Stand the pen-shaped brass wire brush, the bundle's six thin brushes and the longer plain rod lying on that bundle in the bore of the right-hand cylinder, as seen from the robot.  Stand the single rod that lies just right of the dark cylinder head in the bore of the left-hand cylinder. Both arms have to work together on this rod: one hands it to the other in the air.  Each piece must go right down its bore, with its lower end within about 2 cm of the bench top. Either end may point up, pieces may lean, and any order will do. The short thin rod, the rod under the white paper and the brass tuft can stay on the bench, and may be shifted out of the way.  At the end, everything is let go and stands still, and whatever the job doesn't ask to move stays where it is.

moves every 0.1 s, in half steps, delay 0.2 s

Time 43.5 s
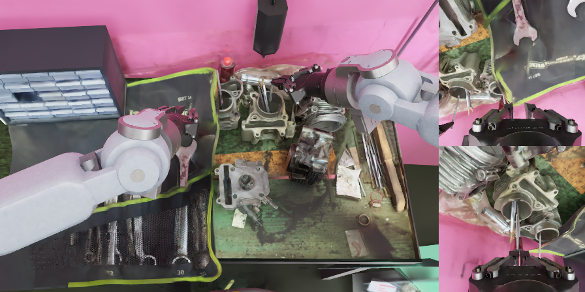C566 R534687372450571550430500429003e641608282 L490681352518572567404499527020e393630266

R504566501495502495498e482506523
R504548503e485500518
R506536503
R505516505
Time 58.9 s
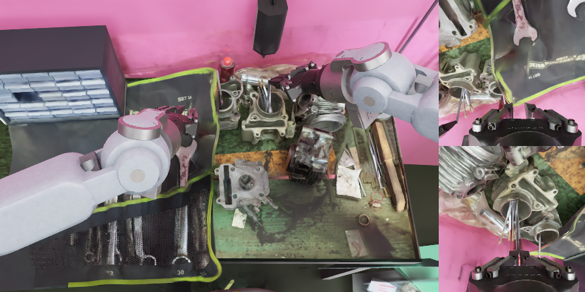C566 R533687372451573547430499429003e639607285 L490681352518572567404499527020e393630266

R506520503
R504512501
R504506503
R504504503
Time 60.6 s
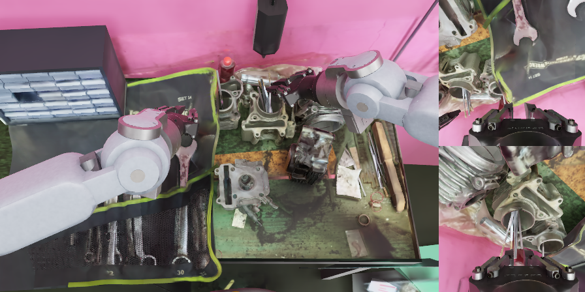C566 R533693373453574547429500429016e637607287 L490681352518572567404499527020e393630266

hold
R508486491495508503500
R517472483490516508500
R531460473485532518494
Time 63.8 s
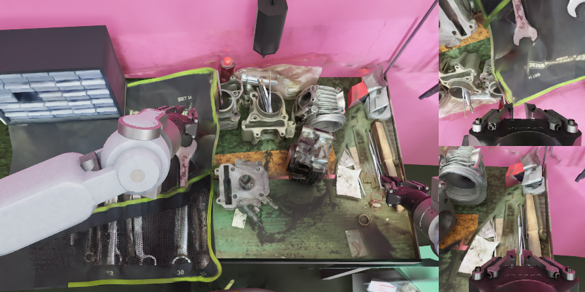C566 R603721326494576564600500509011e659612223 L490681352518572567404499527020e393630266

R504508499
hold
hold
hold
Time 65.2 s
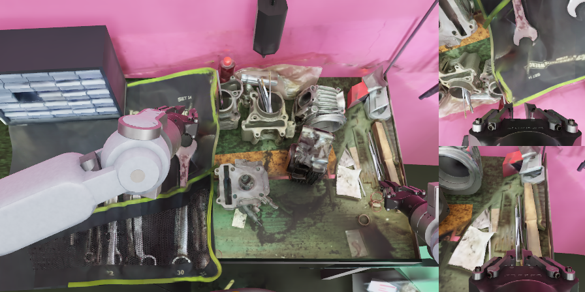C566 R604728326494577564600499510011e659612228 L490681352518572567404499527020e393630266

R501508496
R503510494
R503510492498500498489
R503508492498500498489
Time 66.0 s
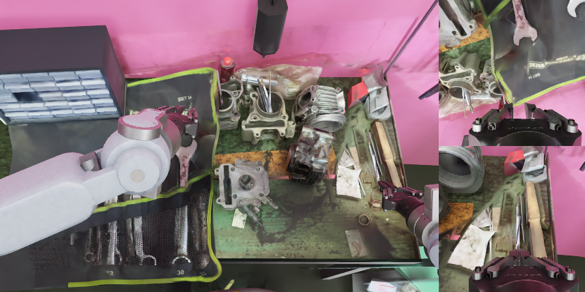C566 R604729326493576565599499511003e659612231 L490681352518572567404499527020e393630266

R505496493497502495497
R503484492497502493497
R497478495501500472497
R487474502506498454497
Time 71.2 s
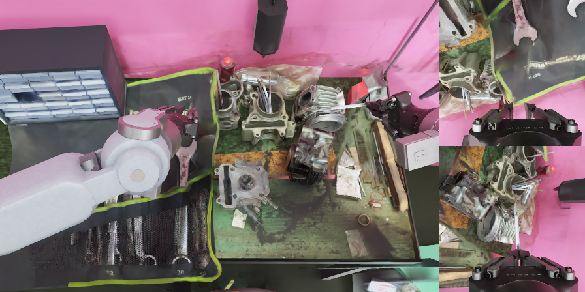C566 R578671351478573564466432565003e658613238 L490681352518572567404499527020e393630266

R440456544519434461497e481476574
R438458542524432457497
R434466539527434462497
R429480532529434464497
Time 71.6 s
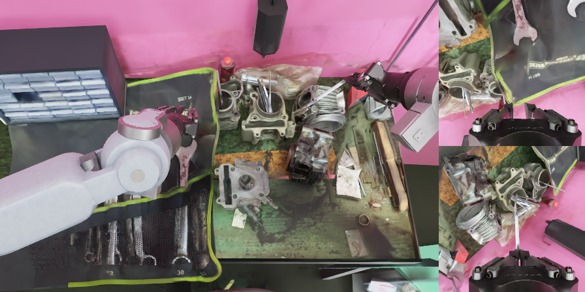C566 R566662360470574560423444531003e655613255 L490681352518572567404499527020e393630266

R430490527528434466497
R427492524530434467497
R428492526530436469497
R429496522528436468497
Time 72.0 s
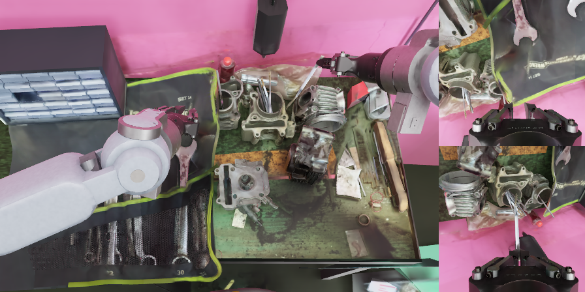C566 R551658366460571558409466478003e651612266 L490681352518572567404499527020e393630266

R437520524526442470497e471474550
R441542522523448474497e467466549
R469564515511472482497
R490570510501492492497
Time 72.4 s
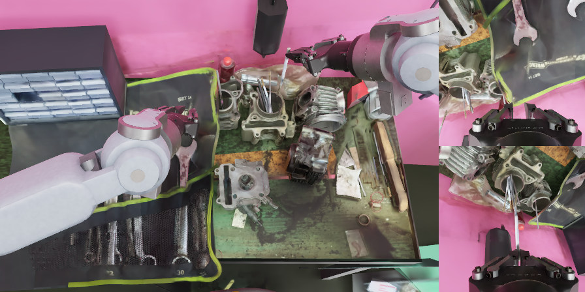C566 R537660371450569552424494435003e645610276 L490681352518572567404499527020e393630266

R499578506497498495497
R498580502e484486520
R498576502496500497497e484478520
R502572500497500493497
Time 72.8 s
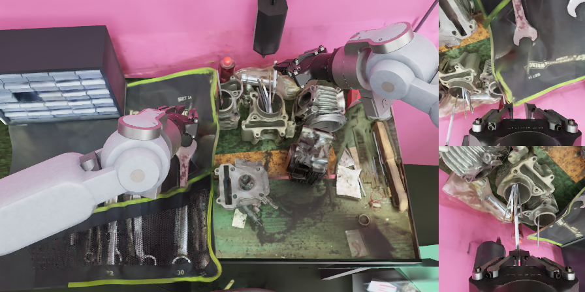C566 R533674373450571549430500429003e642610281 L490681352518572567404499527020e393630266

R501560504499500496497
R500558502496500497497
R502542502e487492516
R500526502e487484514
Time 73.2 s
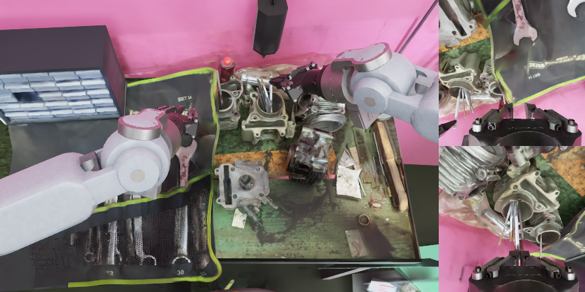C566 R533688373451573547430500429003e639608284 L490681352518572567404499527020e393630266

R501508504
hold
R500496502
R498496502
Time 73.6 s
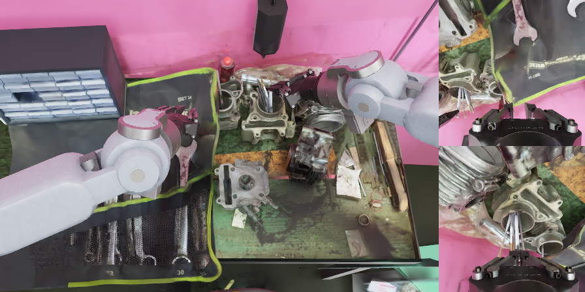C566 R534693373452574547430499429003e638607286 L490681352518572567404499527020e393630266

R498496502
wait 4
R500500500500500498514
R500500500500500498514
R500500498500500500512
hold
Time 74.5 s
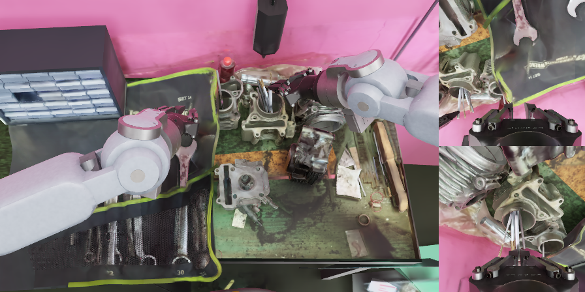C566 R533693373452574547430500429009e637607286 L490681352518572567404499527020e393630266

hold
hold
hold
R508488491498502498500
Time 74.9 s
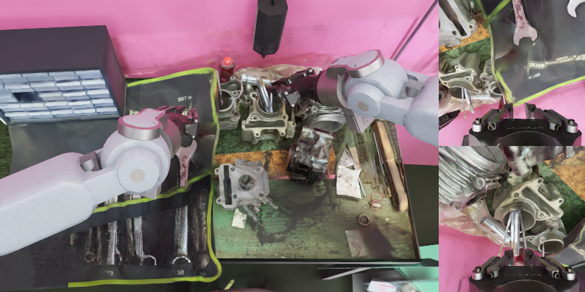C566 R533692373452574547430500429016e638607286 L490681352518572567404499527020e393630266

R515474484499504496500
R539460476495510491493
R560460468492518486493
R588480471487528480495e513450474
R604504473482536473500e498442487
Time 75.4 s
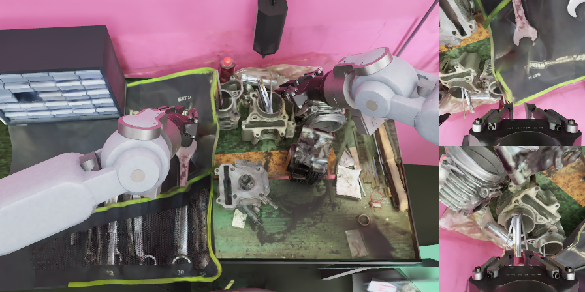C566 R540688369459578547425501433013e640604283 L490681352518572567404499527020e393630266

R619520478481538470500
R616522477480536472500
R616532475478538474500e481454507
R615534481478538476500e473446516
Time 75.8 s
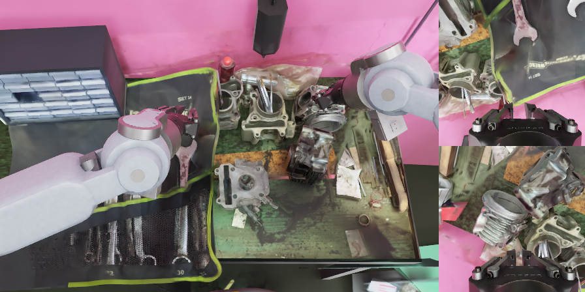C566 R561690363486589543412508454010e641596280 L490681352518572567404499527020e393630266

R618540484477536478500
R616546486477536480500
R606556484477532482500
R597562488478528486500e468486531
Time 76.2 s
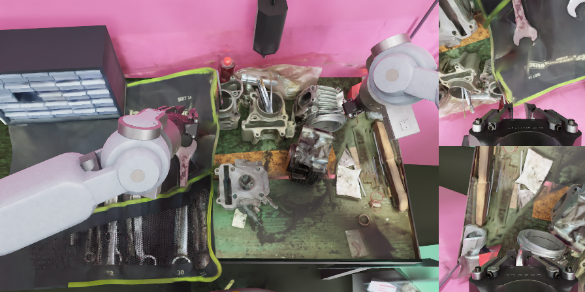C566 R584698357510596527404517476010e637589282 L490681352518572567404499527020e393630266

R575568499486520489500e466492533
R556564514493512493500
R531560518498506498500
R524556516
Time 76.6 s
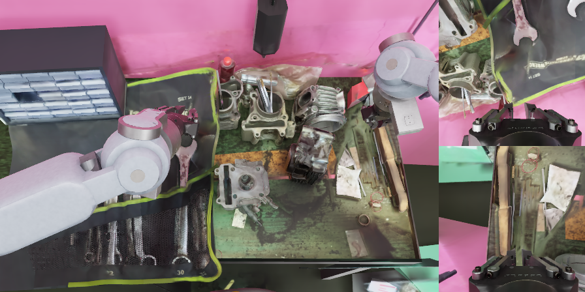C566 R600711355521597512403522489010e631589288 L490681352518572567404499527020e393630266

R512540514e471498525
R508528512e470488523
R510508510
R509500508
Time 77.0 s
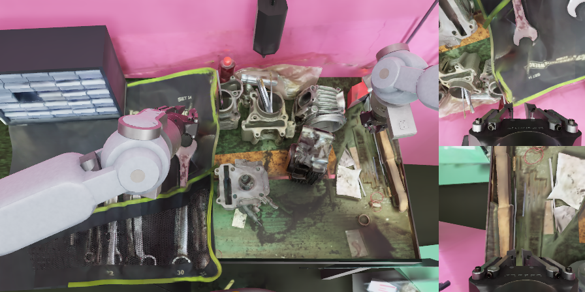C566 R603721357521597510403522491010e628592292 L490681352518572567404499527020e393630266

R503498505
R503498507
R503498507
R501498504
hold
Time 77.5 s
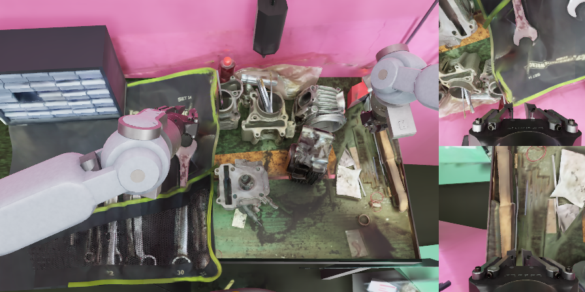C566 R604722358522597510403523491010e627591294 L490681352518572567404499527020e393630266

hold
R504512499
R510526500
R513534496
R513534496498498500500e481500517
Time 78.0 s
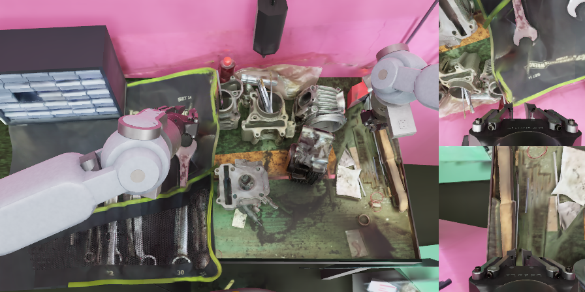C566 R604723358522597511403523491010e626591294 L490681352518572567404499527020e393630266

R507522497e475490516
R508510499
R504506499
R502506498
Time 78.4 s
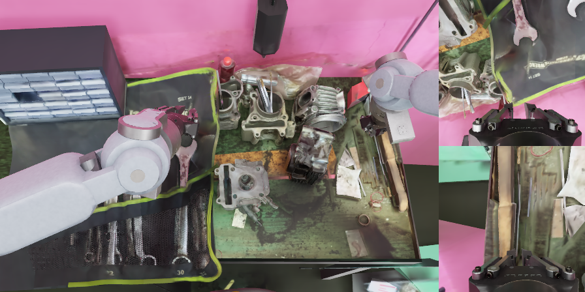C566 R606728358522597511403523490010e624592296 L490681352518572567404499527020e393630266

R500508498e480488511
R500508498e476486512
R503508496500502498490
R508510489498502498490e491496505
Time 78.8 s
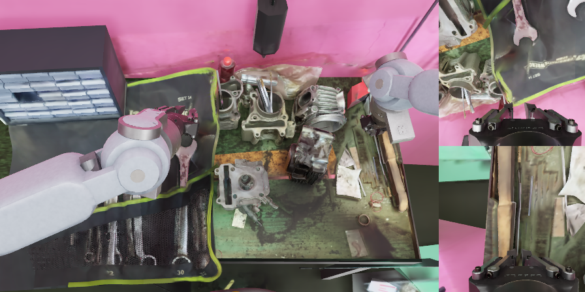C566 R606728359522597511403523490009e622591297 L490681352518572567404499527020e393630266

R504508489498500500495e491494505
R502508486
R502508486
R502508486
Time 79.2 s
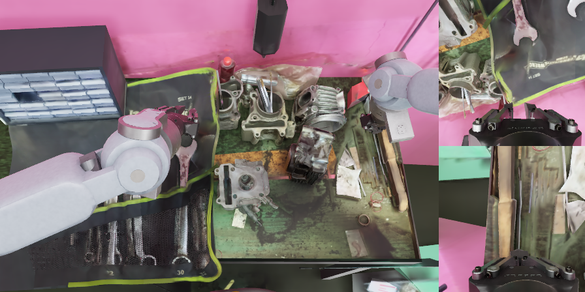C566 R606728359522597512403524490000e620589298 L490681352518572567404499527020e393630266

R500498488
R496486487
R492474488
R489466494e487466496
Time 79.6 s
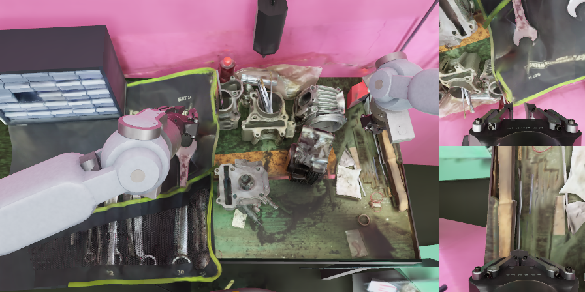C566 R606728359522597512403524490000e620588298 L490681352518572567404499527020e393630266

R493480495e484474499
R496492497
R499502496
R499502496
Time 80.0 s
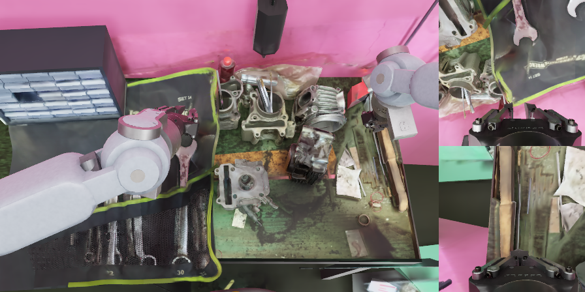C566 R605723358523597512403524490000e619584297 L490681352518572567404499527020e393630266

R498502498
R498502498
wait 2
R502504498498502502514
R504508499497502504509
R508510501500502502507
R508512501
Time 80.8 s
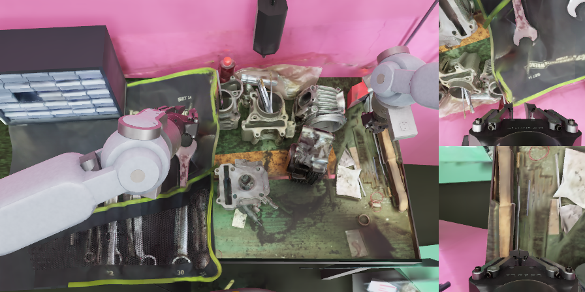C566 R605723357521597511403522490005e619584297 L490681352518572567404499527020e393630266

R506512501e480492511
R506512503e476490512
R507510505
R505506507
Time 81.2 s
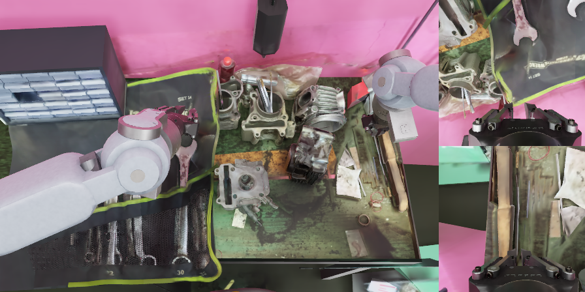C566 R605726357521597510403521491008e618585298 L490681352518572567404499527020e393630266

R504506503
R504506503e484492507
R506506503e480492509
R508504503
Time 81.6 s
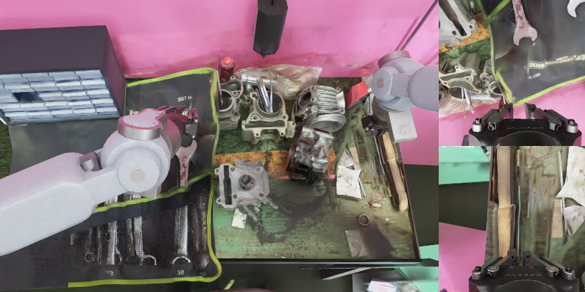C566 R606728357521597510403522491008e616585299 L490681352518572567404499527020e393630266

R506504503
R504506503
R502508502
R502508502e482496509
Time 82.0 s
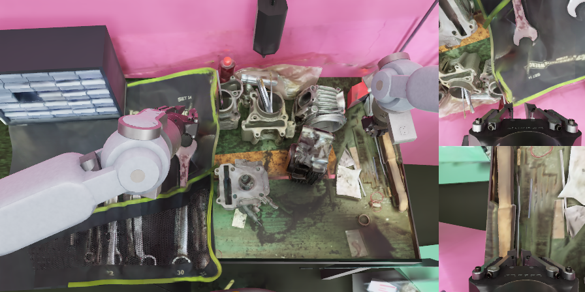C566 R606729357521597510403522491008e614584300 L490681352518572567404499527020e393630266

R502510500e480496511
R500500500
R500500500
hold
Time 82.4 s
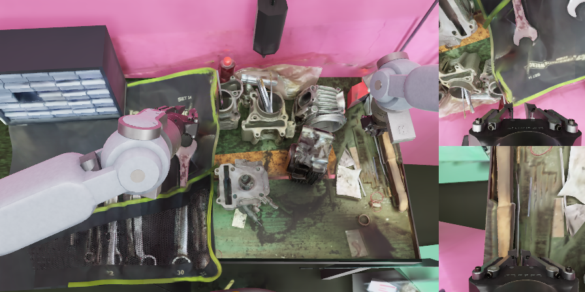C566 R606729358521597510403522491007e612583301 L490681352518572567404499527020e393630266

hold
R500502500
R500506500
R500504500500500500493
R500504500500500500493
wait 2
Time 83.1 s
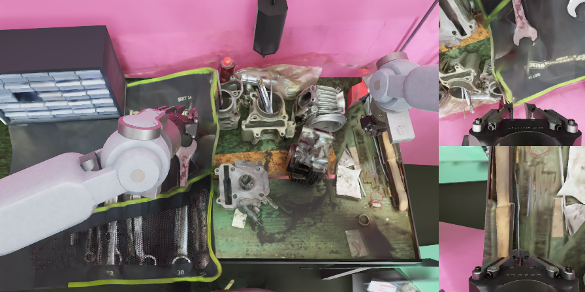C566 R606729358521597511403522491003e612584301 L490681352518572567404499527020e393630266

hold
R500492500
R498480500
R494466499e485466493
R492458501e483460491
R494472501
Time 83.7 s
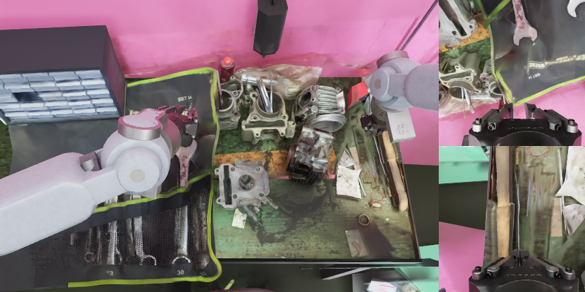C566 R605727358521597510403522491003e612582300 L490681352518572567404499527020e393630266

R498488500
R503498496
hold
hold
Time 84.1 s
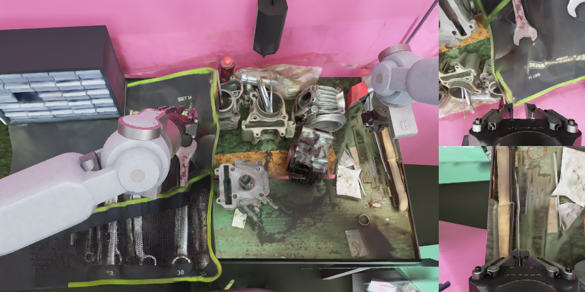C566 R604723358521597511403522491003e610578299 L490681352518572567404499527020e393630266

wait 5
R498482500502498500498
R496462501506494501498
R493430503510490504498
R491410503511490504498
R477388504519484509498e528424422
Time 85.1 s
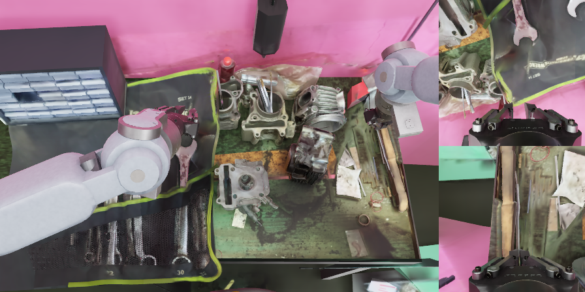C566 R604717358520597513403522489003e612574296 L490681352518572567404499527020e393630266

R464378506524478512498e537424405
R444382509533470518498
R423390511539464523498
R405404508542460530498
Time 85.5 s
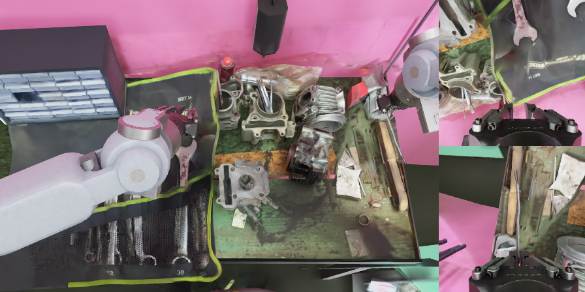C566 R600695360512595530404519479003e619561280 L490681352518572567404499527020e393630266

R396410512545458532498
R390420511547458534498
R384424514546456536498
R380436514543456542498
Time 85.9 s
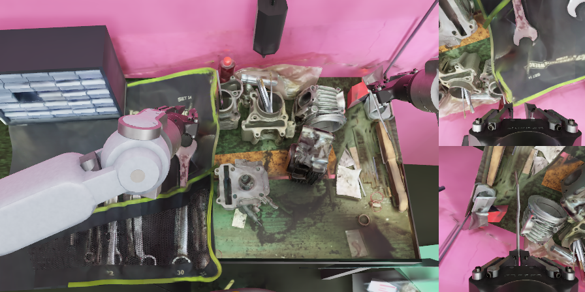C566 R582675364481579558411511456003e635563260 L490681352518572567404499527020e393630266

R381444518543456546498
R381464520540456552498
R382478524539456555498
R394510524532462548498
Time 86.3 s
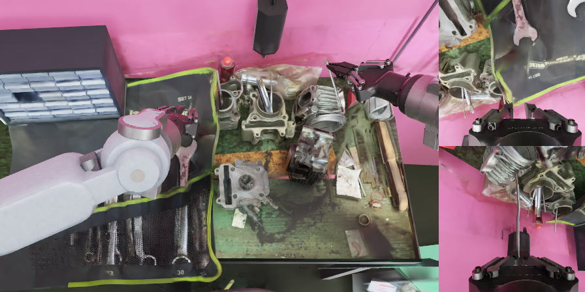C566 R555660367440545566428504431003e645577258 L490681352518572567404499527020e393630266

R404536524525466541498e457602631
R440564520513480520498e468596590
R480586519501494504498
R494582511498498498498
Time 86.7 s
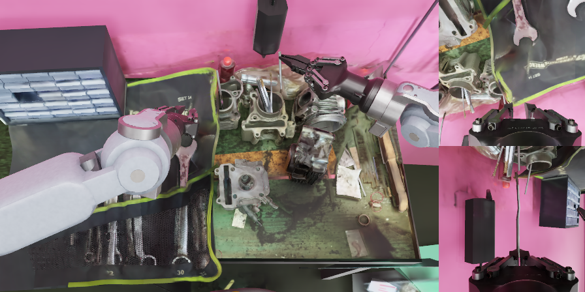C566 R533661371415508551449501414003e640593279 L490681352518572567404499527020e393630266

R495580507497500493498
R499580506495502493498e496552513
R497576504497500493498e499556508
R503570507497500495498
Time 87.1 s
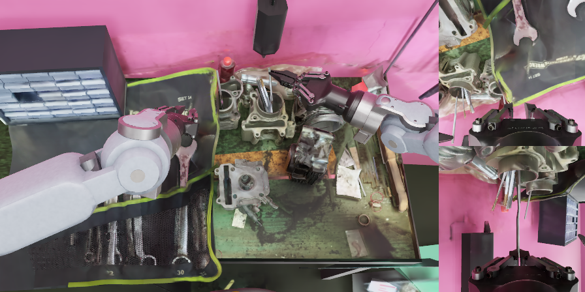C566 R531678372414510550450501413003e636604288 L490681352518572567404499527020e393630266

R503562507497502495498
R501540504499502496498e502536498
R502528502e512538488
R505514505
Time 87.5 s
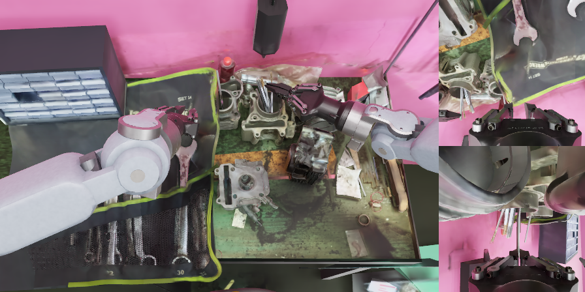C566 R530690373414515549450501413003e635612290 L490681352518572567404499527020e393630266

R504506503
hold
hold
hold
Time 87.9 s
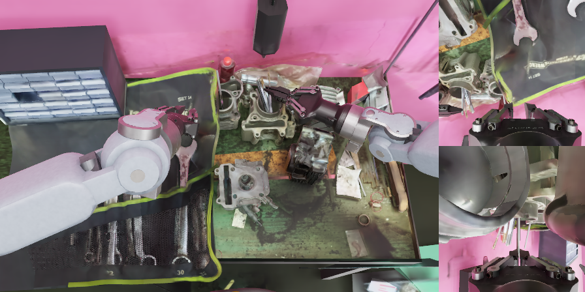C566 R531693373415515550450501413003e636616288 L490681352518572567404499527020e393630266

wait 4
R502502502498500500518
R500502500498500500518
R500498500500500500514
hold
hold
hold
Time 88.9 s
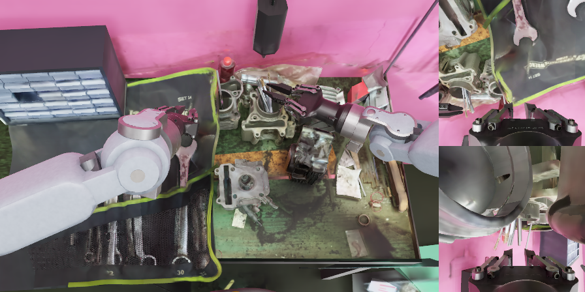C566 R531693373415516550450501414019e636616288 L490681352518572567404499527020e393630266

hold
R509498493
R523496486
R545494473
R557488465e550506436
R577484454e559506415
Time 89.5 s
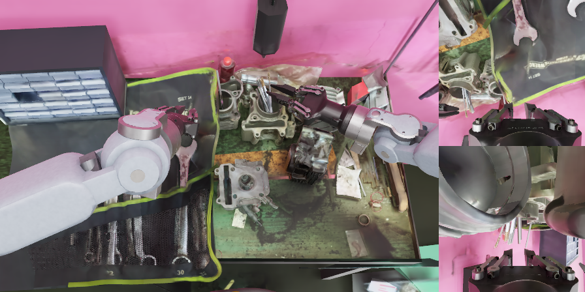C566 R534692371415516550450501414019e639615285 L490681352518572567404499527020e393630266

R588480446
R584484448
R573482456
R552486466
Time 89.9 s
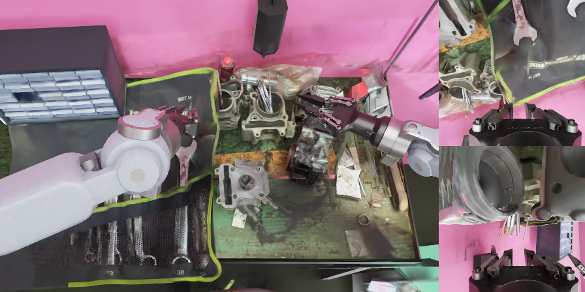C566 R550689362415516550450501414019e649615270 L490681352518572567404499527020e393630266

R541492475
R518496487
R507500495
hold
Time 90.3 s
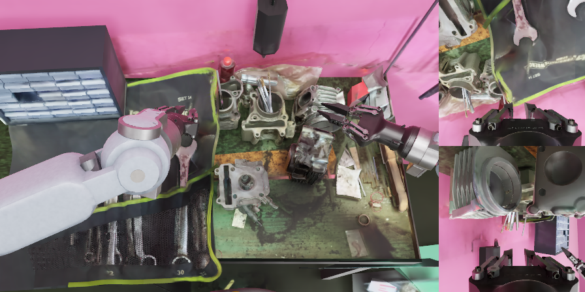C566 R560686356415516550450501414019e654613259 L490681352518572567404499527020e393630266

hold
hold
hold
hold
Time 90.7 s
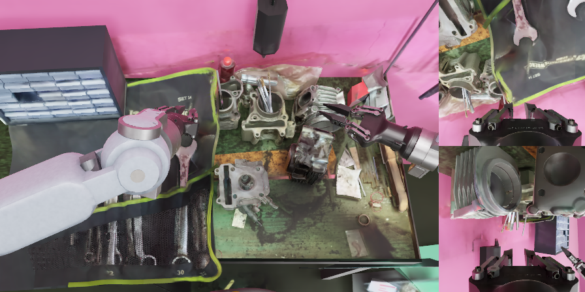C566 R561686356415516550449501414019e654613258 L490681352518572567404499527020e393630266

hold
hold
hold
hold
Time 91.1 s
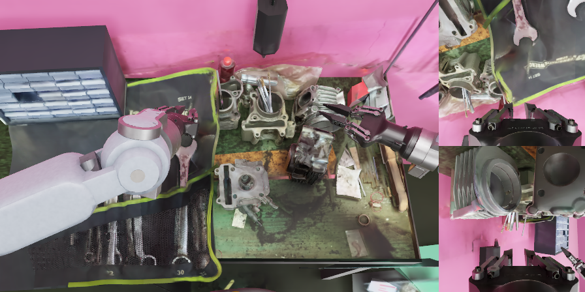C566 R561686356415516550450501414019e654613258 L490681352518572567404499527020e393630266

hold
hold
hold
hold
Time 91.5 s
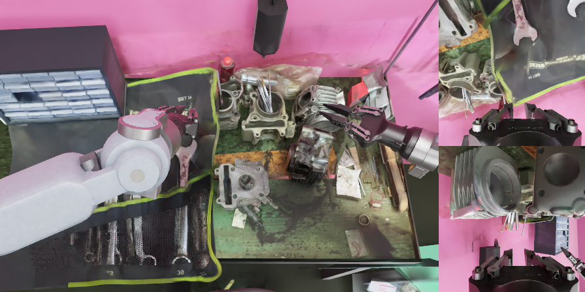C566 R561686356415516550450501414019e654613258 L490681352518572567404499527020e393630266

done
